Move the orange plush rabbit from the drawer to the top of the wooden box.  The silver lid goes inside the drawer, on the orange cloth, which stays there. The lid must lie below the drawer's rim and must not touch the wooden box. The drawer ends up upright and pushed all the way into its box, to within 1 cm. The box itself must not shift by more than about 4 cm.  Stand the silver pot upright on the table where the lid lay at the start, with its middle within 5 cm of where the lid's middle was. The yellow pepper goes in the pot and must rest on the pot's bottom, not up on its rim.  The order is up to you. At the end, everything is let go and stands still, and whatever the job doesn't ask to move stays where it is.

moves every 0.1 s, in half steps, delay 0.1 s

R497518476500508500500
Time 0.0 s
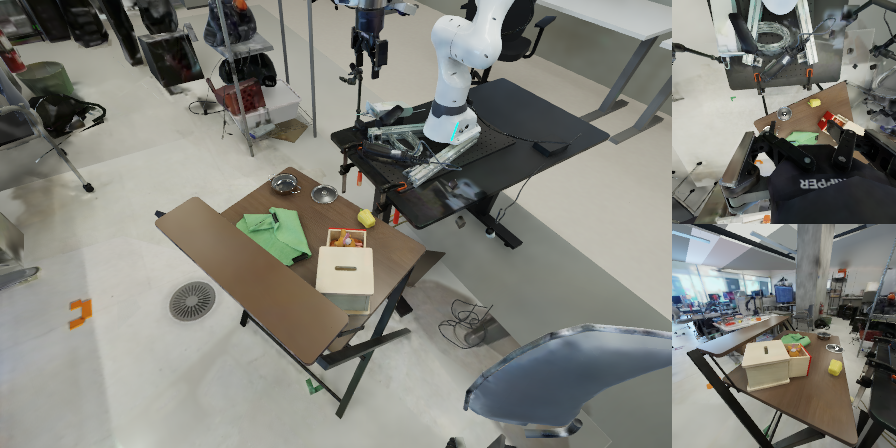C549 R521620492502600496544495410088e626538552

R493534454500514500500
R488564414498526499500
R485586384497536497500
R483602363496542495500
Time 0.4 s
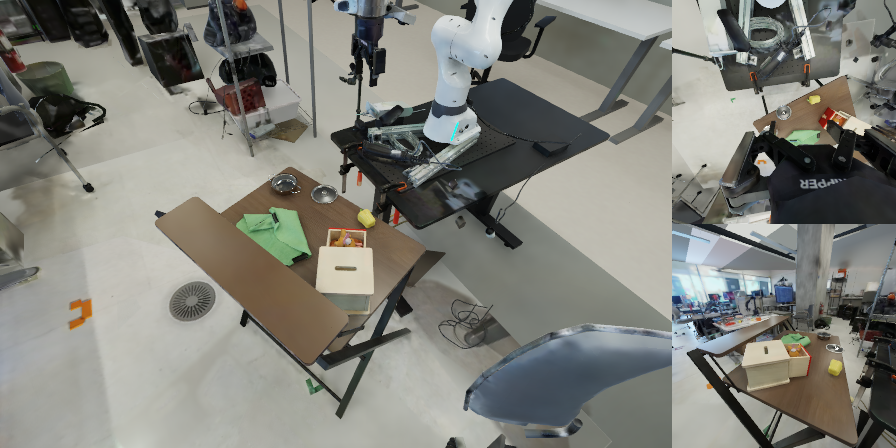C549 R520623488501600495539496408088e624537551

R481608356496544495500
R479608354496544495469
R476606351496546493469
R473602348496546493472
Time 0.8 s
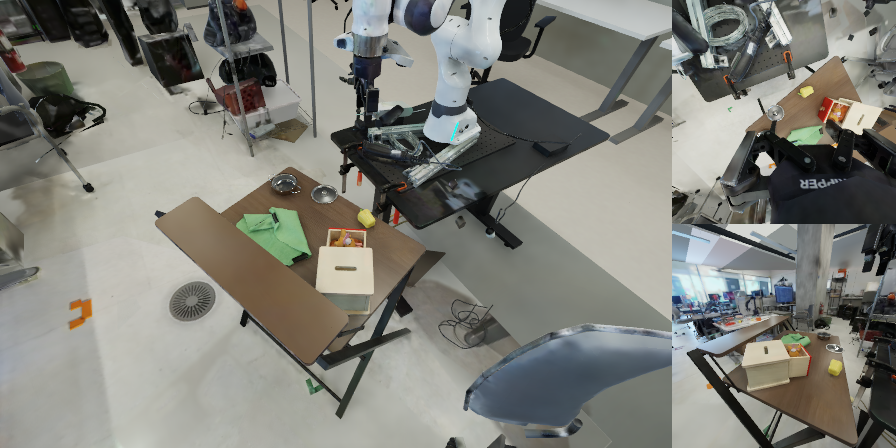C549 R518641467499600494516494401081e608533539

R470602346494548493482
R470604346496546493492
R467604349496546495500
R466606347498546494500
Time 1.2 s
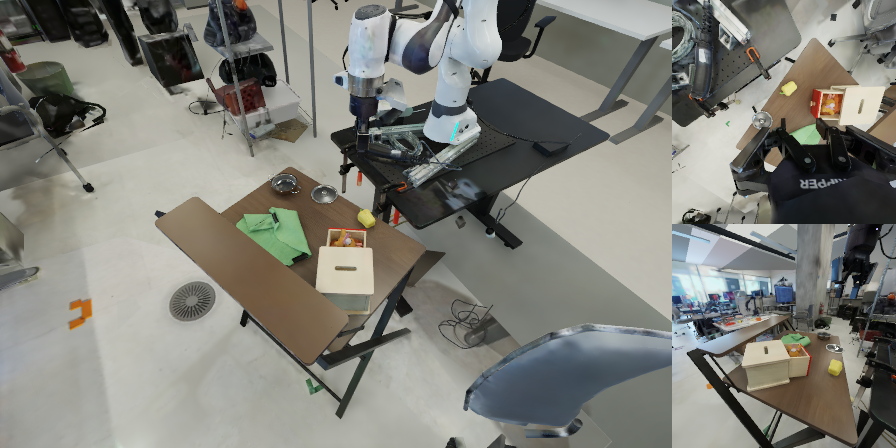C549 R516656446500600491493491401057e590535526

R466608345499546496500
R465606350497544497500
R466604354497544497500
R466586381499536498500
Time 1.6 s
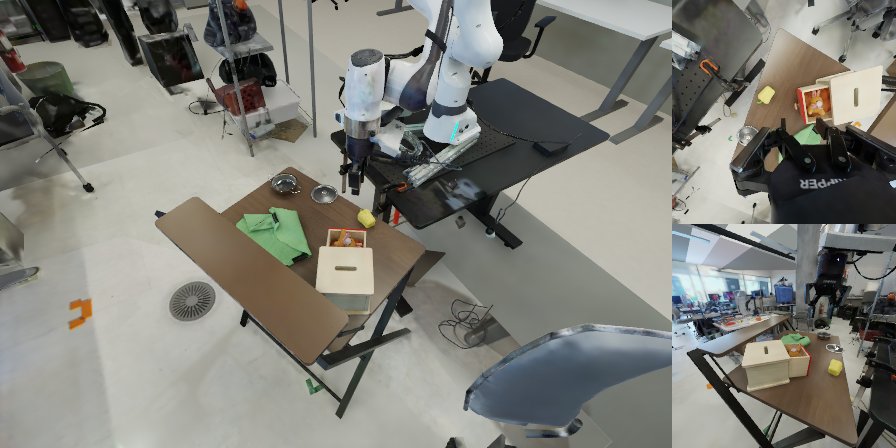C549 R514671425500599490470490405057e572542513

R466570404499530498500
R470542438500518500500
R475520464501510502500
R478504481501506504500
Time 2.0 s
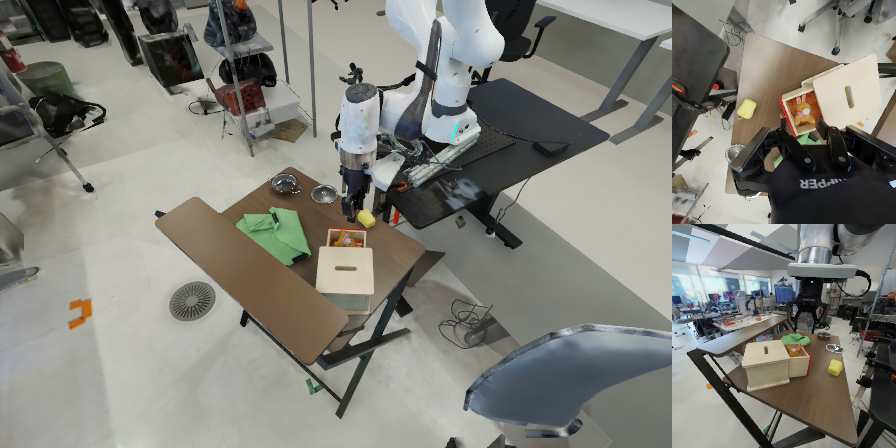C549 R512682412501599489458491410057e563551503

R483496490
R488494495
R491496496
R493498498
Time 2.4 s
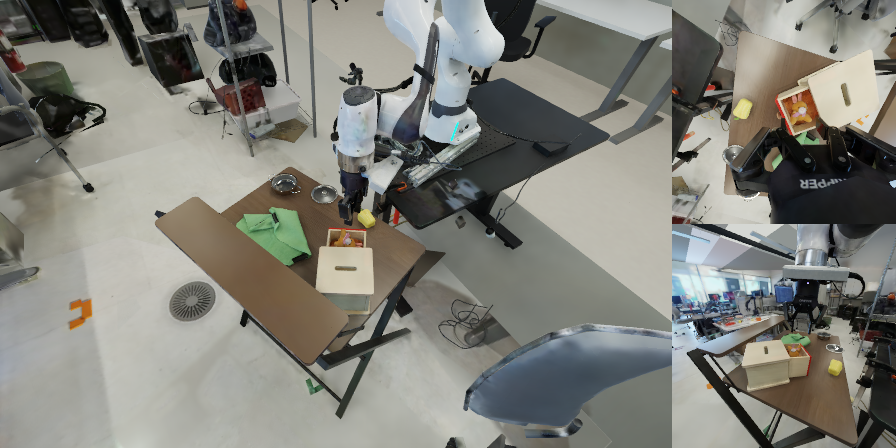C549 R510682411500599489456490411057e562552502

hold
hold
hold
R501502504
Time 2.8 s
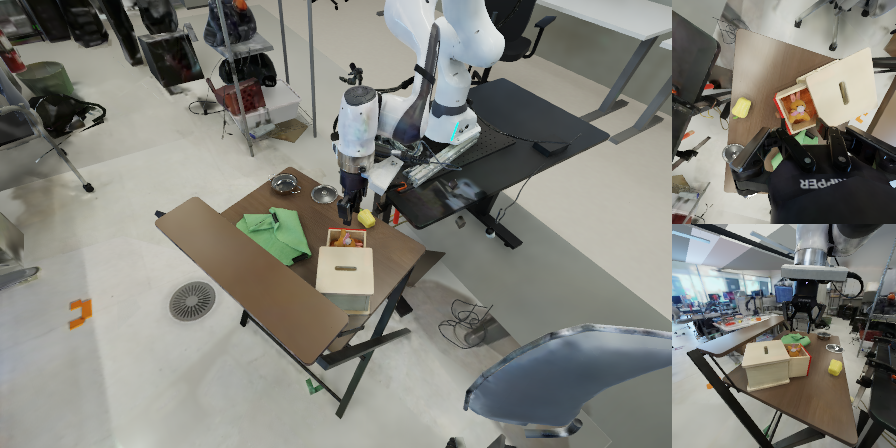C549 R509681410499599489456490411057e563552501

hold
hold
hold
hold
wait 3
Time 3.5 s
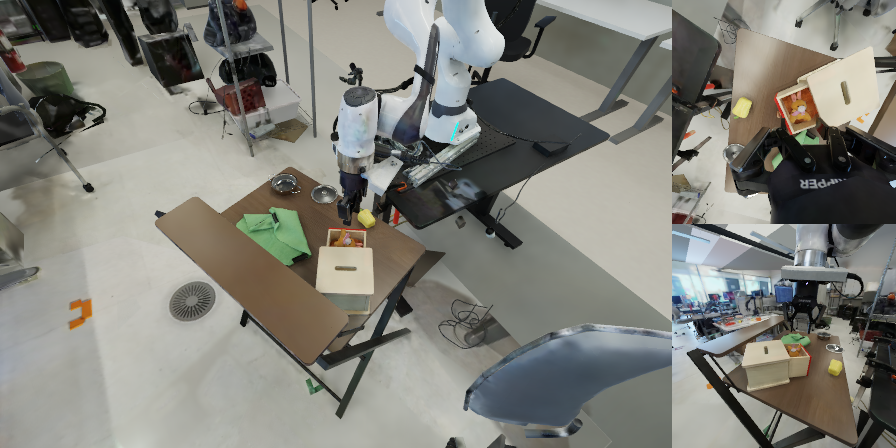C549 R509682410499599490456490411057e563553501

R500500500500500500483
R500500500500500500483
R498522492500494500486
R496544485501488502500
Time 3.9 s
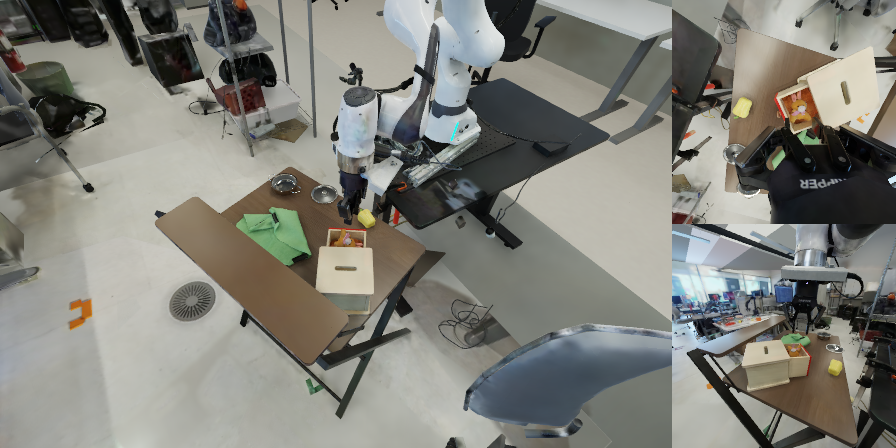C549 R509682410499599490456490411045e563553501

R491566477501484502500
R490580472498480501500
R487576470496484501500
R486570473494488502500
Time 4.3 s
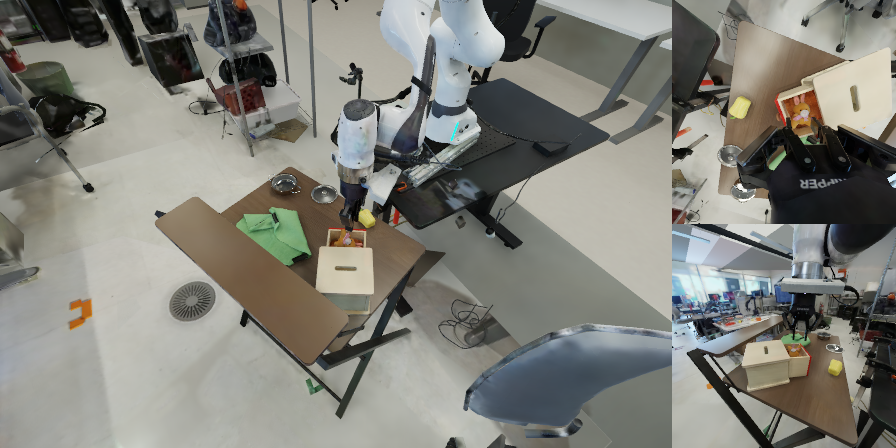C549 R510690409500600492461493408040e560557498

R487560477495492504500
R488554479495494504500
R490552480495494504500
R490550480493494504500
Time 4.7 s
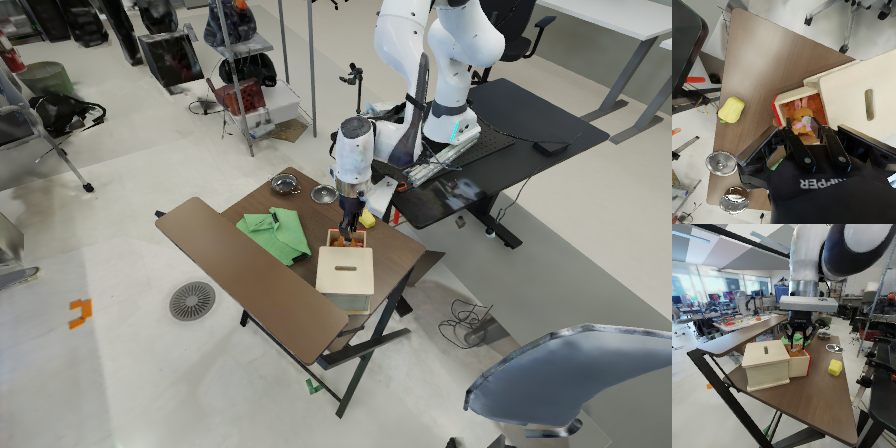C549 R509699408501600492463493407040e556563494

R491546482493496504500
R491540484495496504500
R492528486495496504500
R492516488495496504500
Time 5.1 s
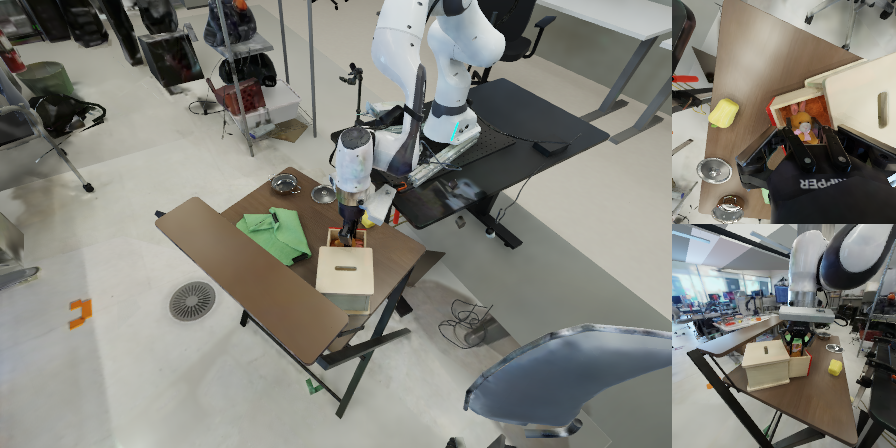C549 R509705407500600492464493407040e555566492

R493508490494498502500
R493504490494498502500
R493504490494498502490
R493504492494498502490
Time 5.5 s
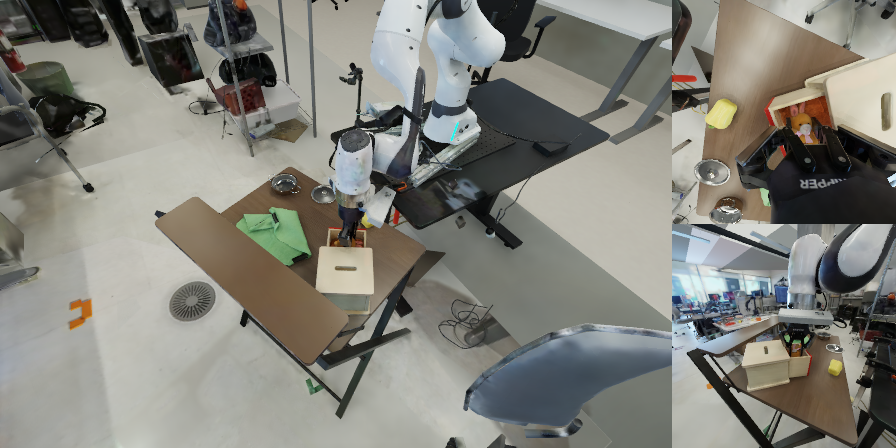C549 R509706407500600492464493407040e554567491

R496504493494498502492
R498504494
R499504498
hold
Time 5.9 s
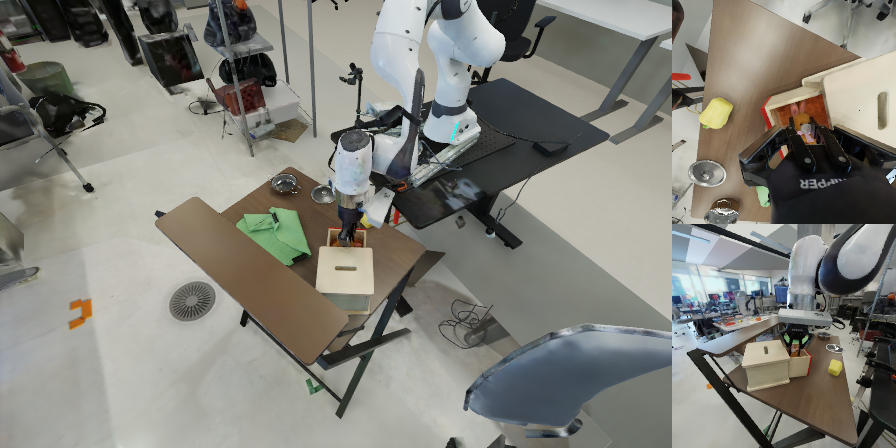C549 R508706405499599490465490407031e554568491

hold
hold
hold
hold
hold
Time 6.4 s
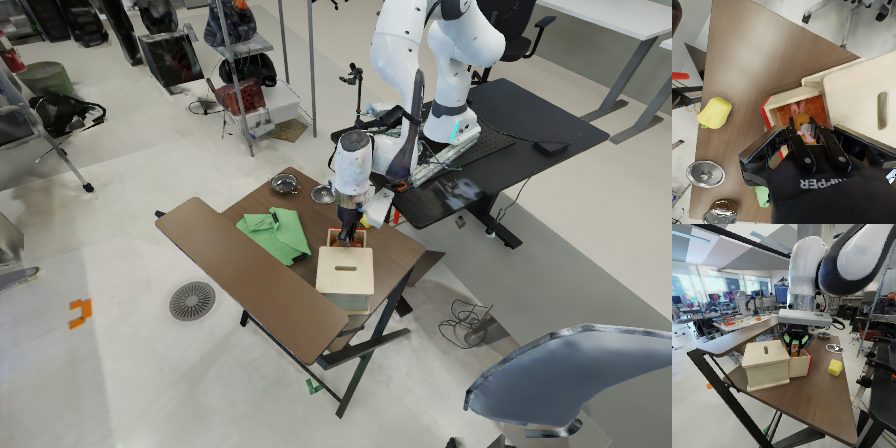C549 R508706405499599490466490407031e554568491

hold
hold
hold
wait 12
R502472501
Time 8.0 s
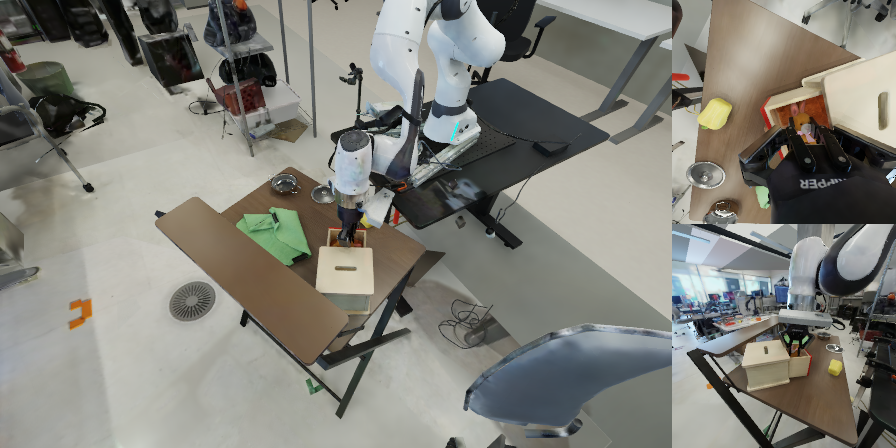C549 R508706405499599489465490407031e554568491

R502446501
R502406501
R503370503
R506362492
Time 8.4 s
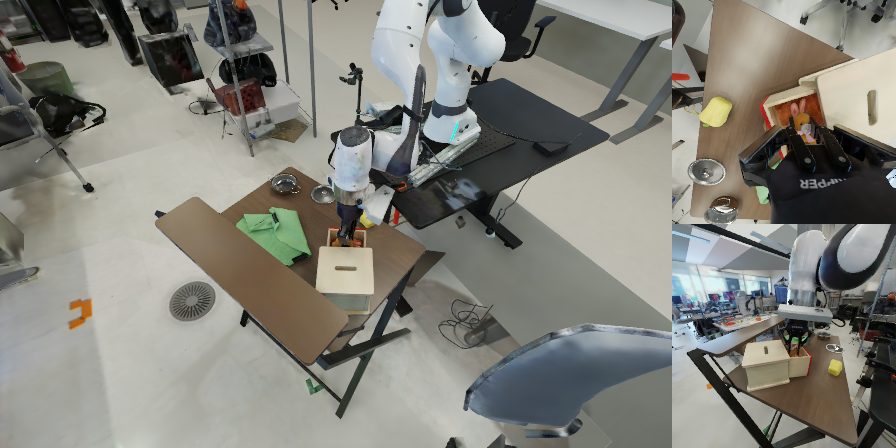C549 R507701405499599488465488407031e555565492

R508368483
R509408445
R507446408
R505478380
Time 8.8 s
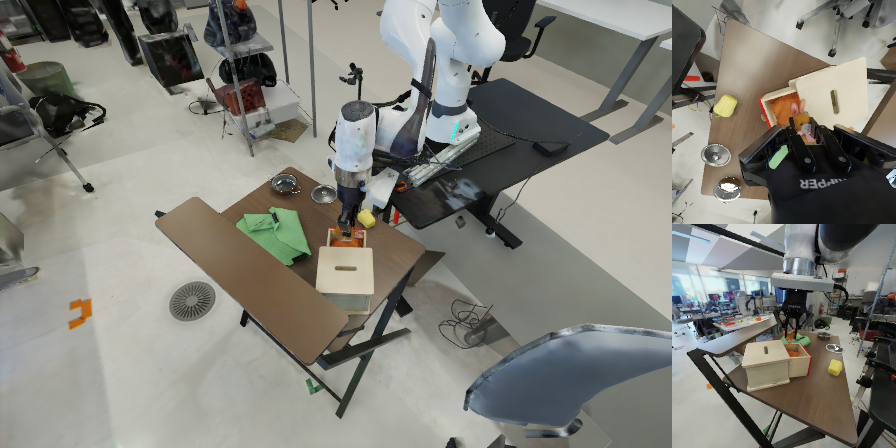C549 R508685400498599488466488407031e560559495

R500498363
R494512371
R485516384504506499500
R477524407504506501500
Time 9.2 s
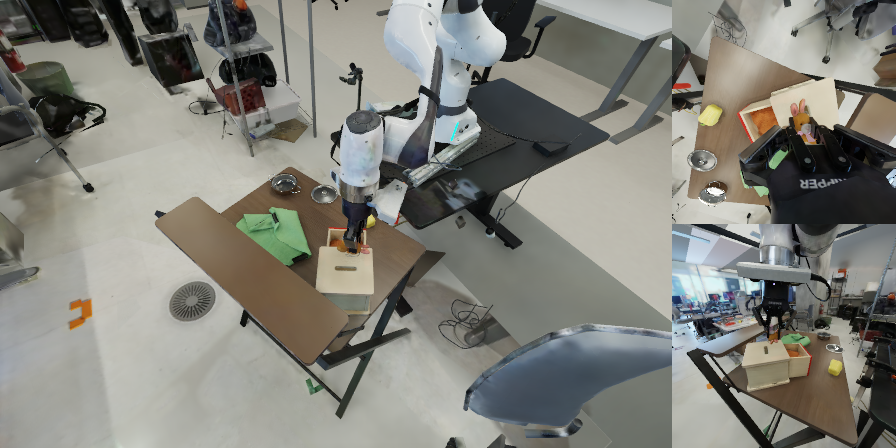C549 R511682386500599488468488406031e560564488

R474526424504506501500
R475534449505506503500
R476540467505506503500
R478538481505506503500
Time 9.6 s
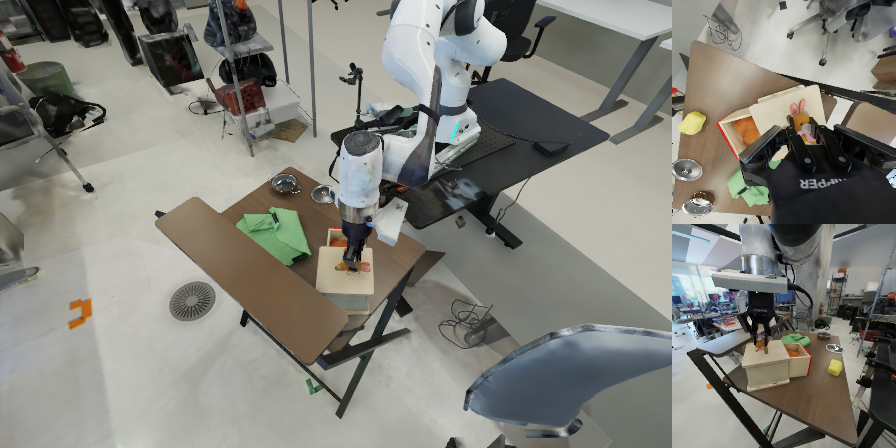C549 R511687375501599487468488406031e559574481

R480534487505506503500
R480520489504506505500
R482506489504506505500
R482498489504506505500
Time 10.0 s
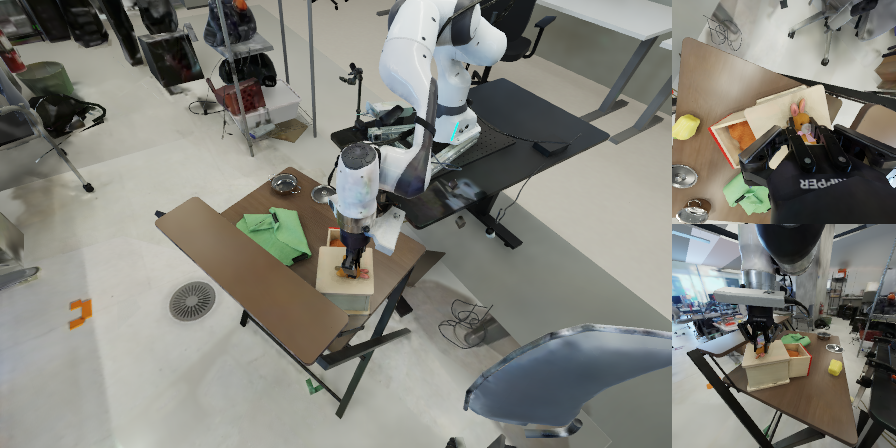C549 R510693374502599489467490406031e557579479

R482496489502506506500
R483496490504506505500
R483498490504506505500
R486498494504504505500
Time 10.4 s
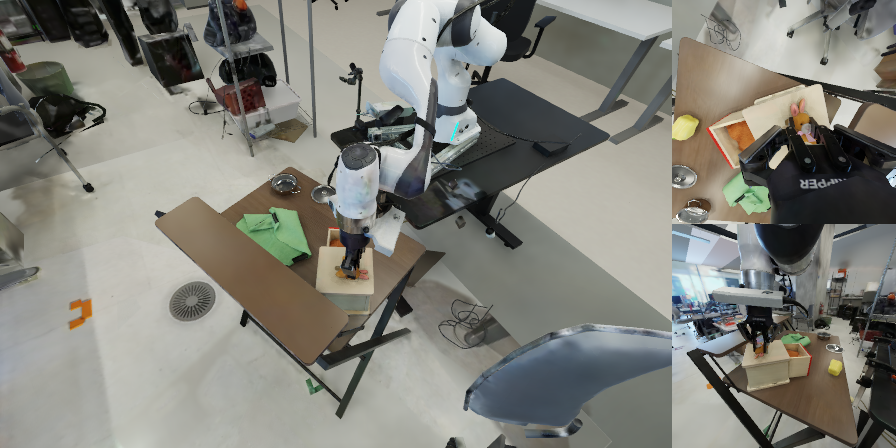C549 R510693373501599488466489406031e558580479

R489500497
R494500500
R497500503
hold
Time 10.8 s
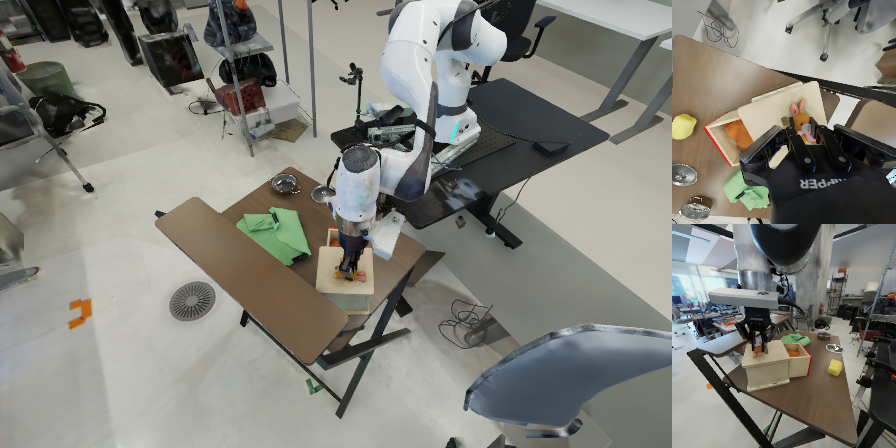C549 R508693372499599489465490407031e558581478

hold
hold
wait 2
R502498501499500498524
R502500501499500498524
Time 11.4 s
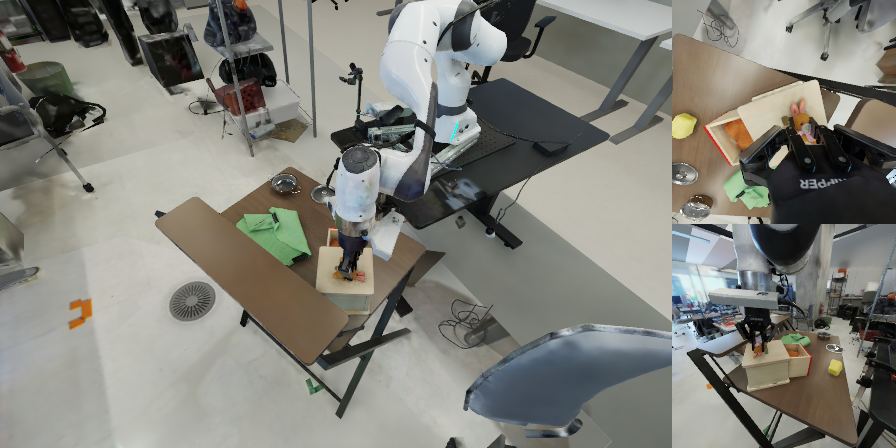C549 R508693372499599490465490407032e558581477

R501498502499500498522
R501498502500500500512
R501466504
R502434508
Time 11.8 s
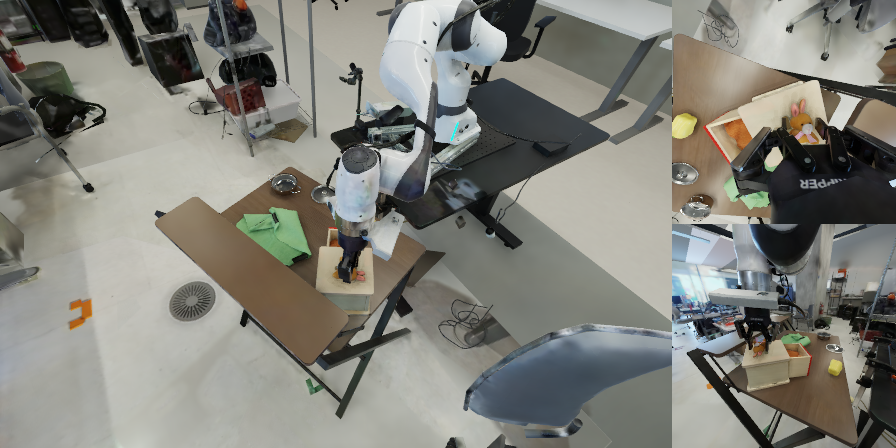C549 R508693372499599490465490407055e558581478

R501396518500496500500
R503368530500494500500
R500396566500476500500
R502436599498460501500
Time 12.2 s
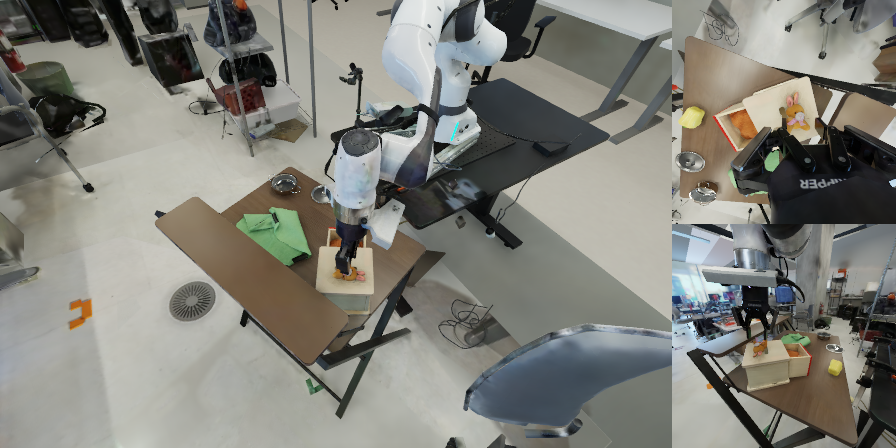C549 R506681373497599490467489406054e559575481

R499494642499440502500
R495532670497426505500
R495550685496416507500
R495552691495412510500
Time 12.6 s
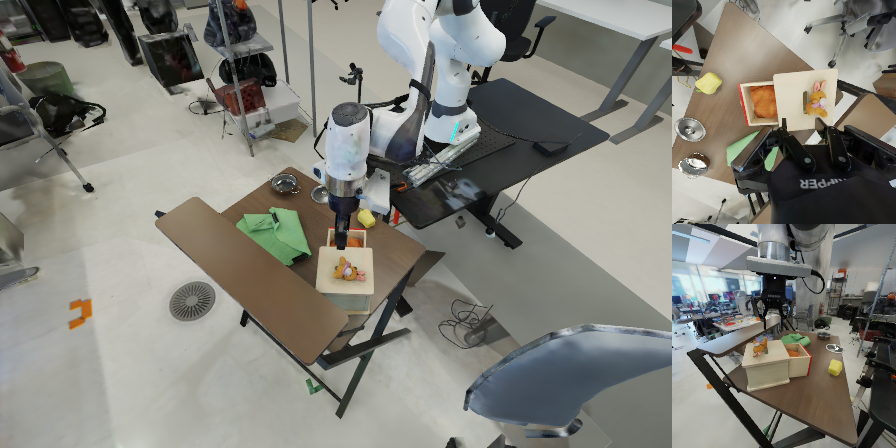C549 R502679390498600491494490401054e558565491

R499546690493410512489
R500540687494410514489
R499536684494408516492
R498536680494408516500
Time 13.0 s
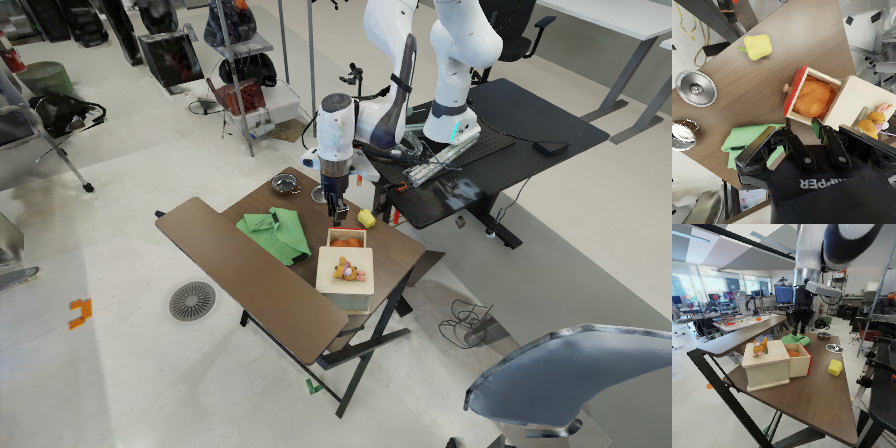C549 R497688415499599489532490406043e554558503

R497536676494408516500
R494536674492410515500
R493536671492410515500
R490536667492408517500
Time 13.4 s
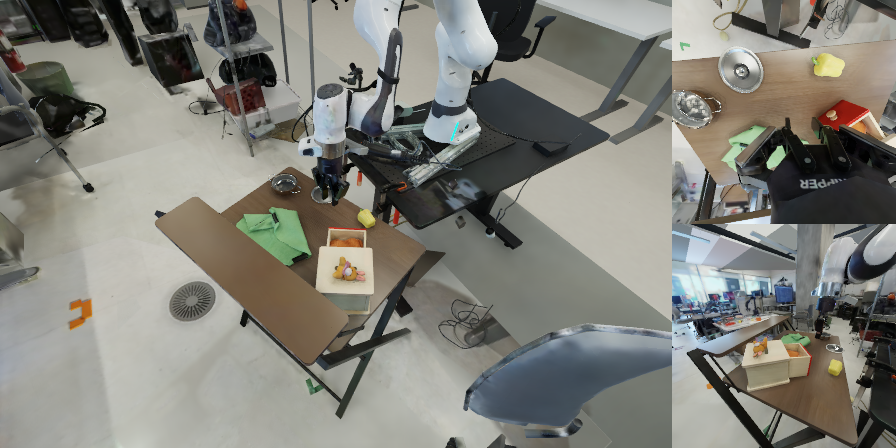C549 R494698446500599488574492433043e549555518

R488534662492410517500
R488534651490412517500
R490528615489428513500
R493524583489440512500
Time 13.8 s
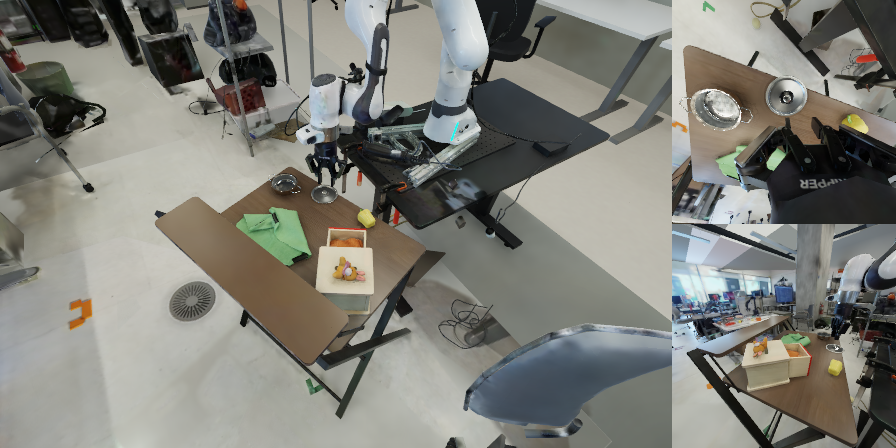C549 R490705474500599487596496471043e545555533

R497512534490462509500
R502500499490476509500
R504492478492486507500
R503488474492490507500
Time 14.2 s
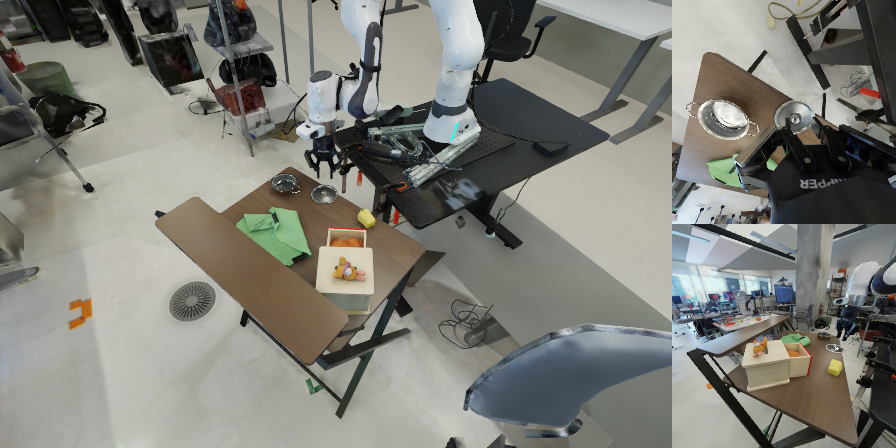C549 R489709485501599486599497488043e543557541

R502488479493492506500
R500490485493494506500
R502492491495496506500
R501494498
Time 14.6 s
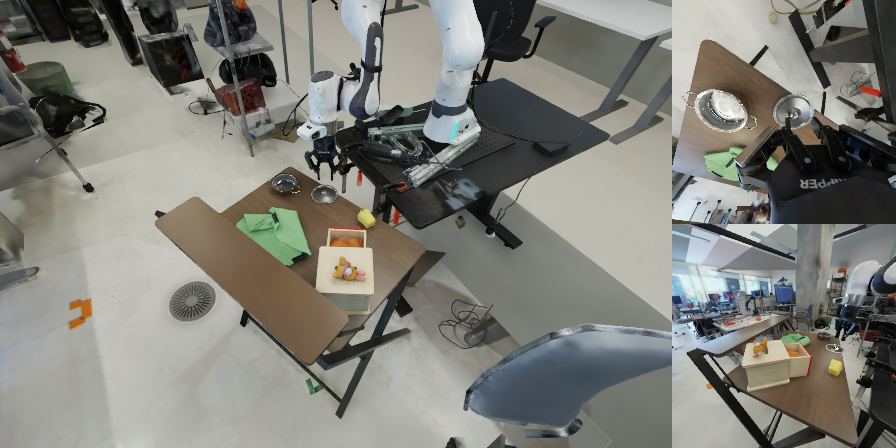C549 R489708482500599484600498491043e543557541

R501496502
R501496502
R499496502
R501496502
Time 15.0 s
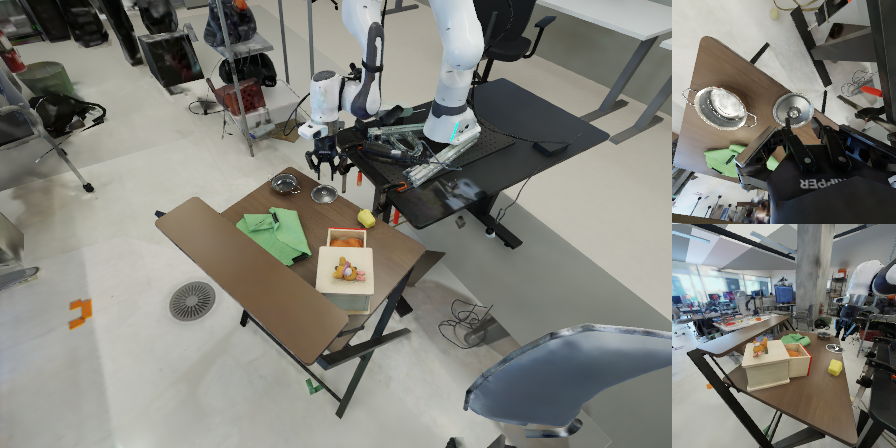C549 R490708482499598482600500492043e543557542

R501496502
R501496502
R501496502
hold
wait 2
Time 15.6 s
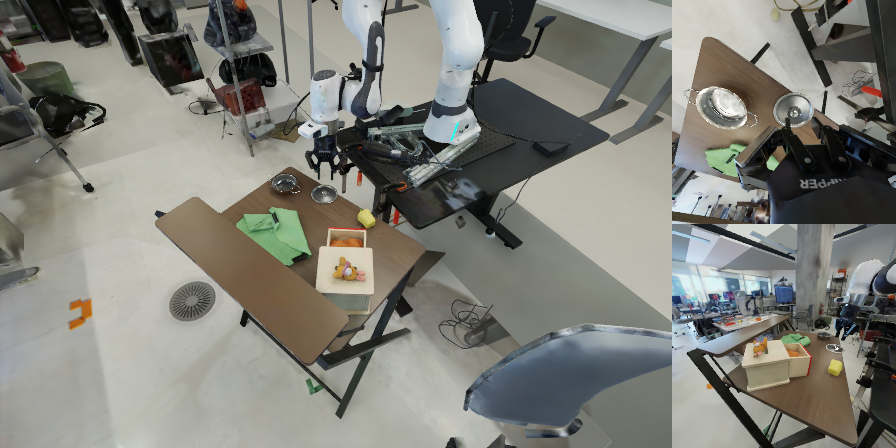C549 R489708482499598483600500492043e544556542

hold
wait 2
R494524493500502500494
R488548489500502500495
R487568485500502500495
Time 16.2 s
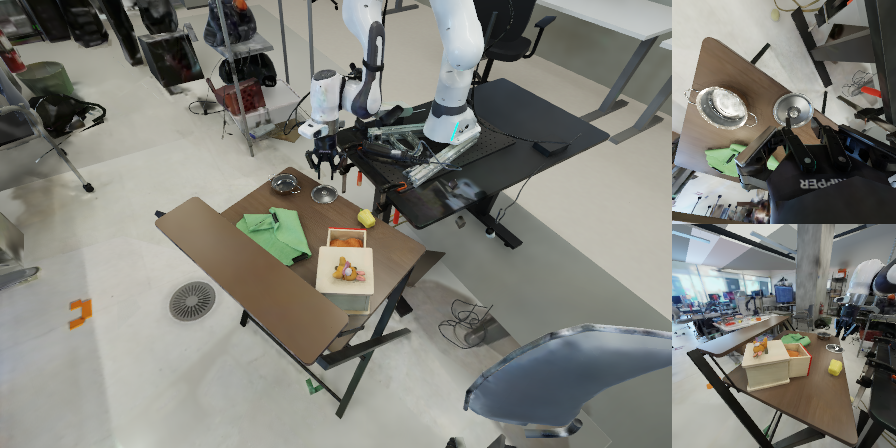C549 R490708482498599483600500493040e543557541

R486584479
R485584477
R484576480
R483560484
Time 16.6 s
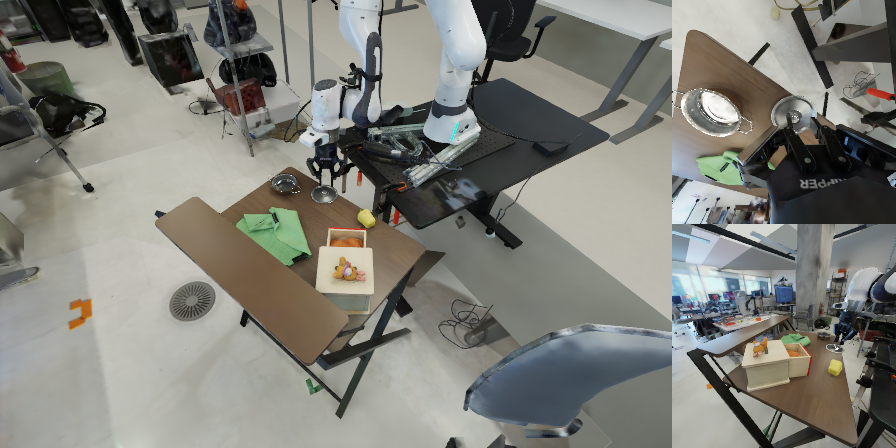C549 R490715481499599483600500493037e539561538

R482548489
R483538492
R486534494
R488530493
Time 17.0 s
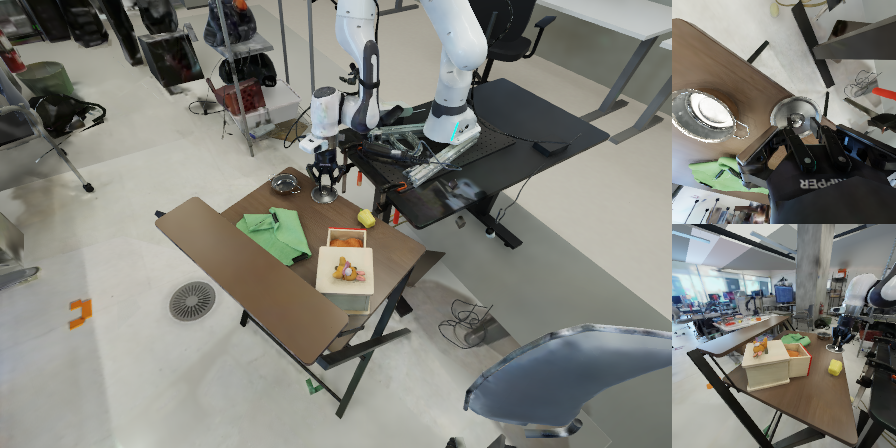C549 R489720479499599483600500493037e536565536

R488526495
R488524495
R488524495
R489524497500502500495
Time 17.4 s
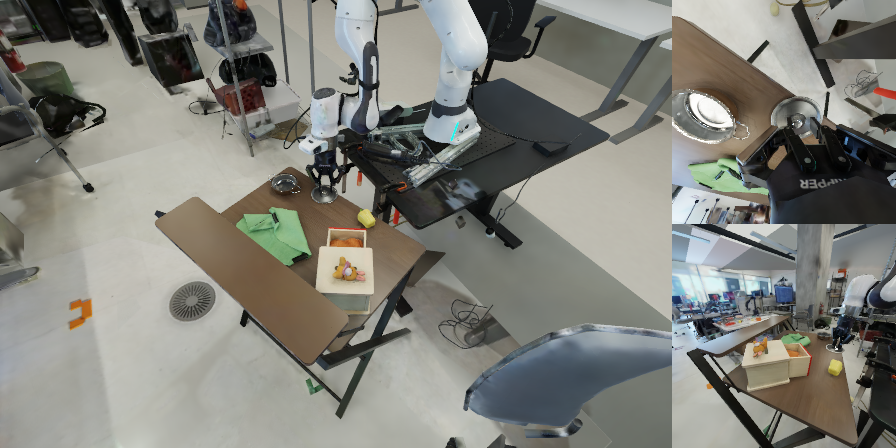C549 R489720479499599483600500493037e536565536

R493522496500502500495
R494516495500500500489
R497510497499500498493
R500510500499500498488
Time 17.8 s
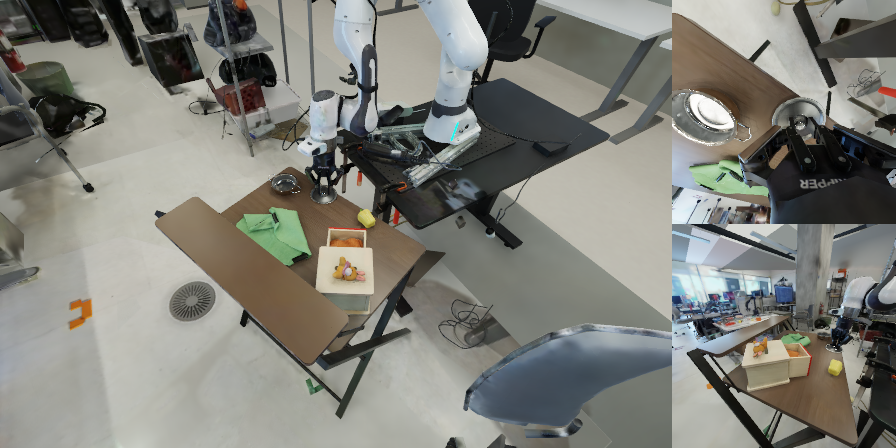C549 R488722479498599483600501492031e535567535

R502512501499500498494
R505512503499500498476
R509512504501500498481
R509512504501500498482
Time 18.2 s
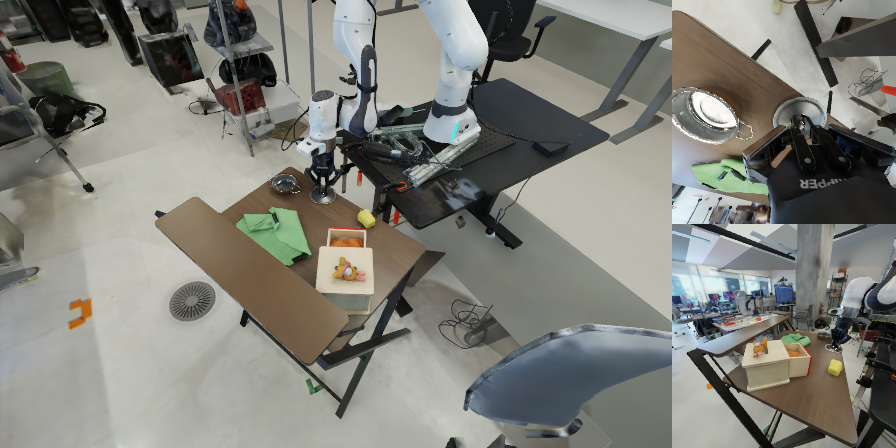C549 R487722478498598483600501492018e535567535

R509512504501500498482
R509512504
R509512504
R509512504
R509512504
R509512504
R509512504
R508484500
R507454496
R511426487
R513398482
R530384466509500495490
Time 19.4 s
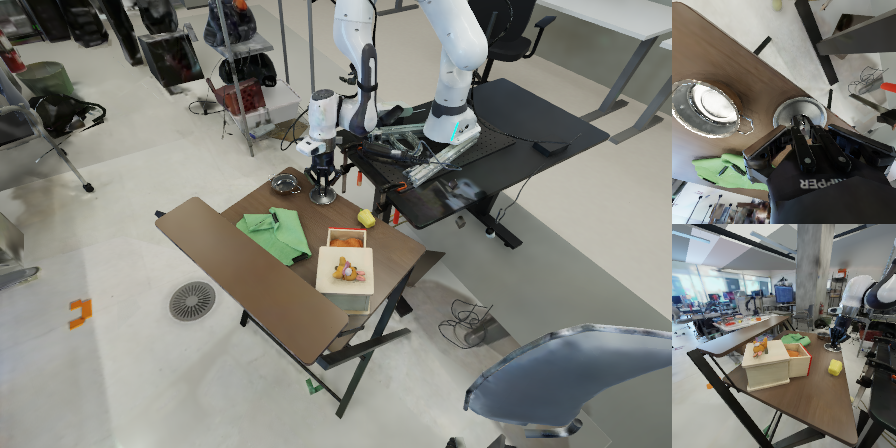C549 R486719475497598481600501492018e536566535

R549380453515500496490
R569390430521500494490
R584398415526502495490
R587408410527502494490
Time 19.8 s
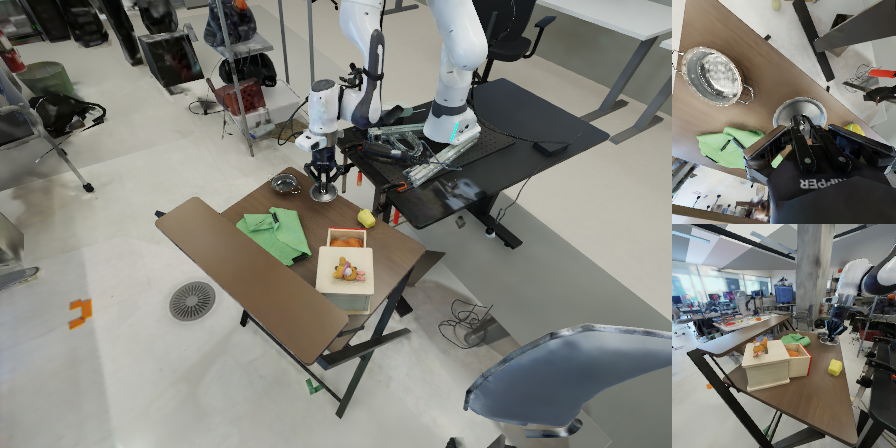C549 R489706465498599485600501493018e542558532

R583412412528502496490
R571420415526502497490
R562426418524502497490
R552440414520502496490
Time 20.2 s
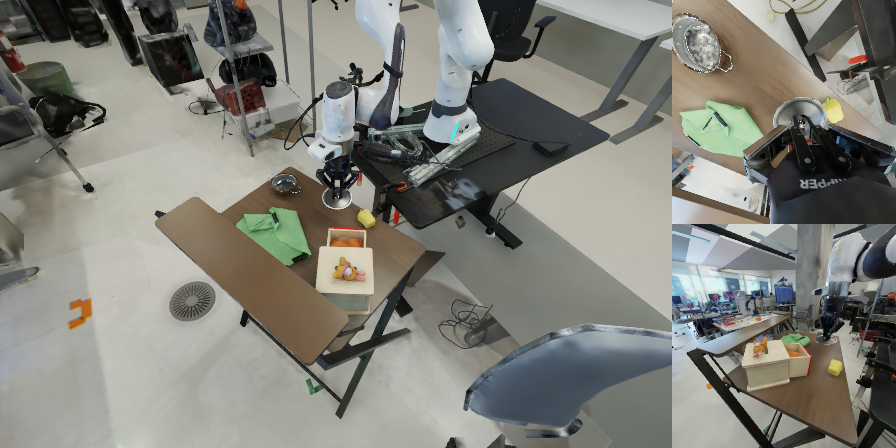C549 R500697450499600495600501493018e550553522

R546454408517504495490
R534472409515504494490
R526492409512502492490
R512514413508502493490
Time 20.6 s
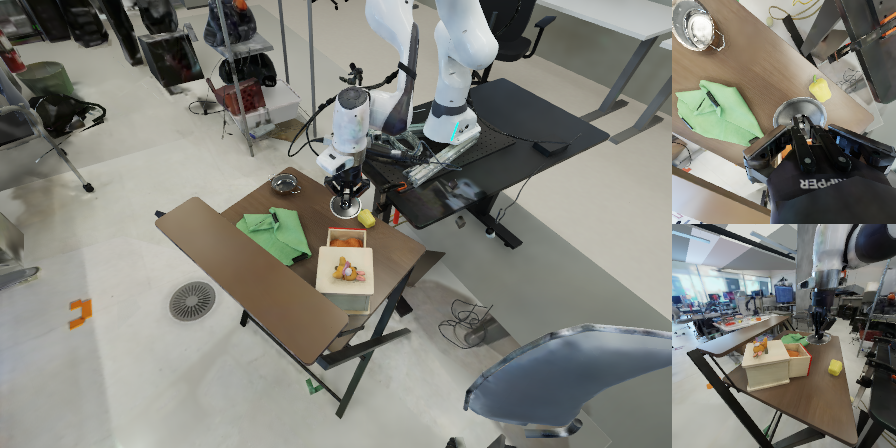C549 R506691434498600503600503493018e554552513

R501528418507502494490
R493538419507502494490
R490540415507500496490
R490532424505500496490
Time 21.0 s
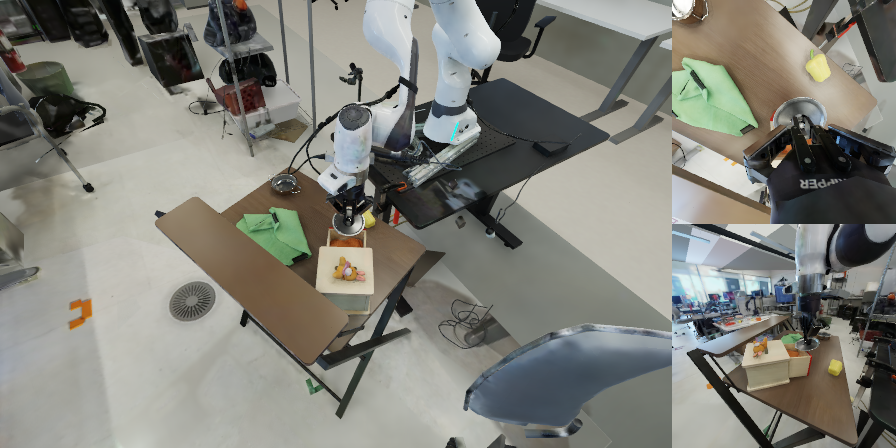C549 R508695419499600504600501492018e550561504

R491524434506500498490
R491514446506500498490
R491508453506500498490
R494504456506500498490
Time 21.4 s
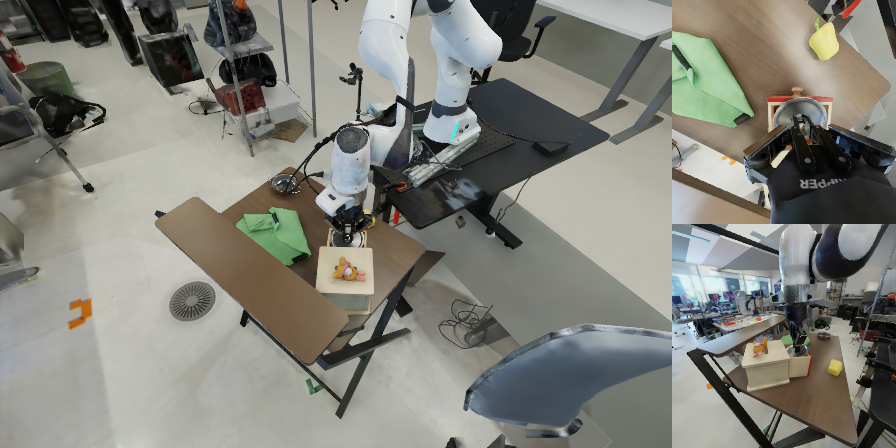C549 R507700408500600505600501492018e547569497

R494502458506500498490
R496498472506500498490
R496492487506500498490
R498488499506500498490
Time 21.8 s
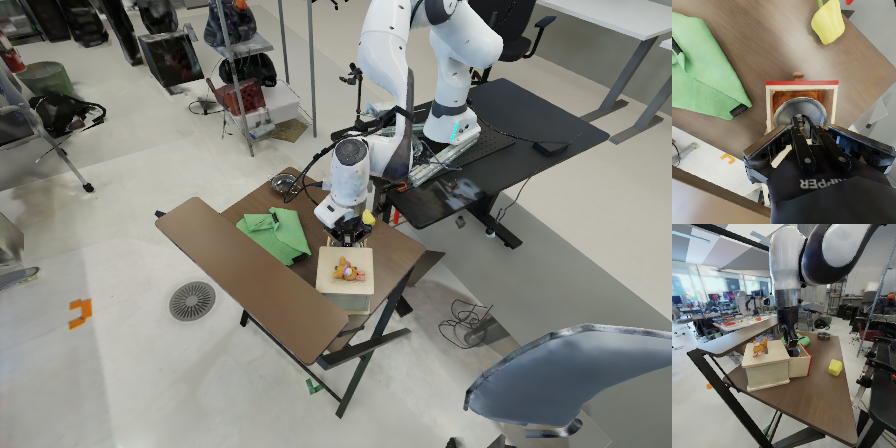C549 R506702402500600505600501492018e547574493

R497486505
R500484506
R502482506
R504484505
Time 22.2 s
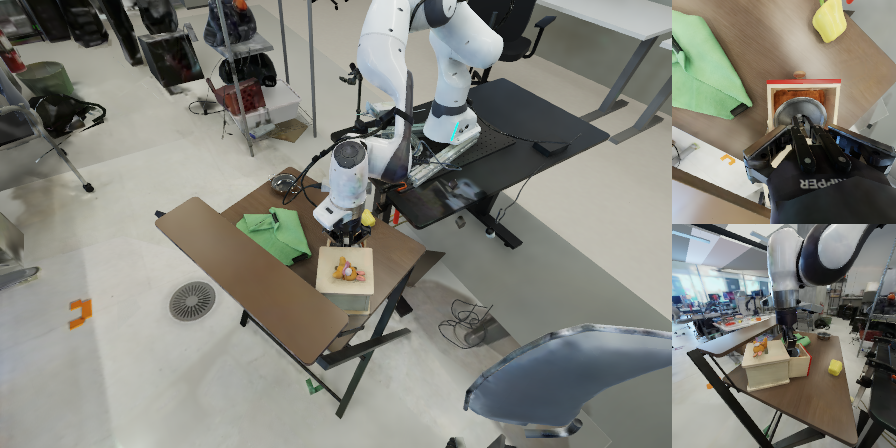C549 R505703401500600506600501491018e546576492

R505486503
R505490503
R506492505
R506494505
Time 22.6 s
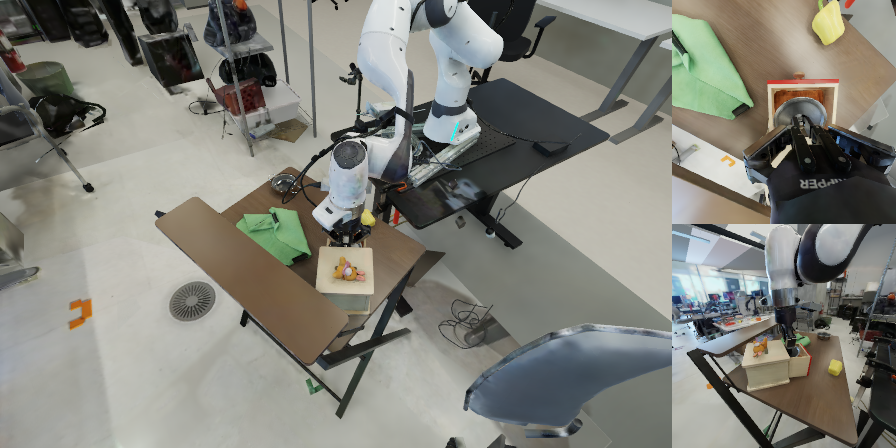C549 R505702401500600507600501492018e547576491

R506494505
R505496503
R506496505
R506498505
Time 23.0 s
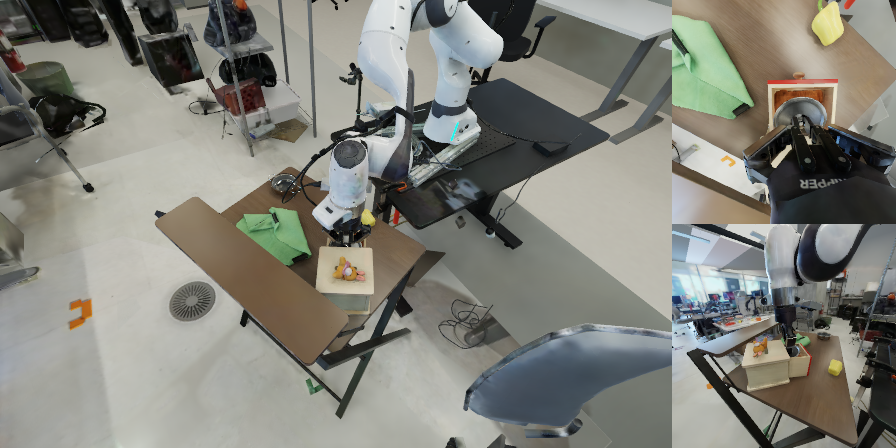C549 R505701401500600508600501492018e547575492

R506500505
R505500503
hold
hold
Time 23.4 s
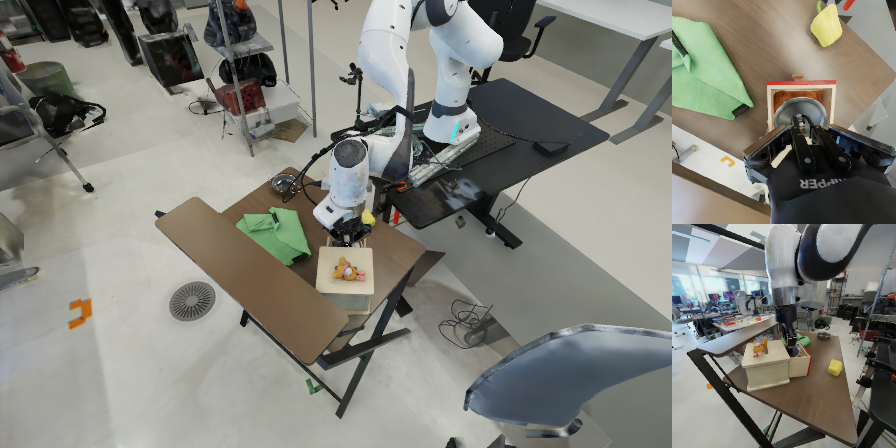C549 R506701402500600508600501492018e547575492

hold
hold
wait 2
R501506502490500501490
R501512504478500502490
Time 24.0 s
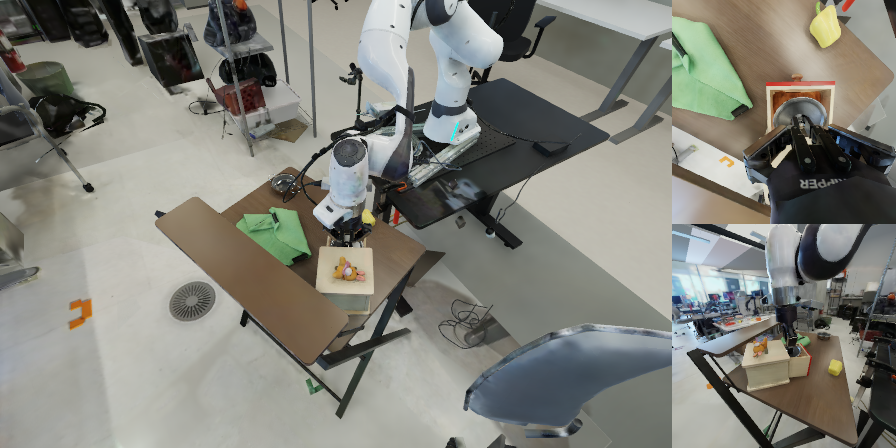C549 R506701402501600508600500492018e547575492

R502516506471500502490
R501518512470500503490
R501518510470500503490
R502518506470500503490
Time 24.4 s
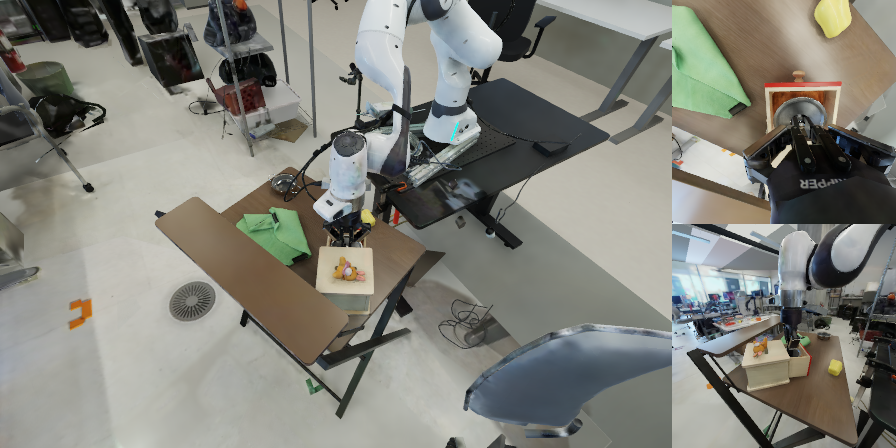C549 R506704402500600494600499491018e545573496

R502510501478500504490
R504504499488498503490
R505498496495498504490
R505496494
